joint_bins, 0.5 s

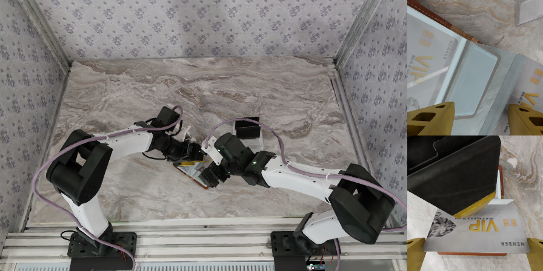R joints 50 81 42 -12 0 -1, 231 -32 92, 40 48 -78, 78 -63 2, 85. L joints -34 103 57 -22 39 -33, 255 21 62, -9 -69 -72, -9 -72 69, 42. Camera -166 -7 970, 50 0 -87, 0 -100 -1

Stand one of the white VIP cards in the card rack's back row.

128 128 128 128 128 128 223 128 128 128 129 128 128 115
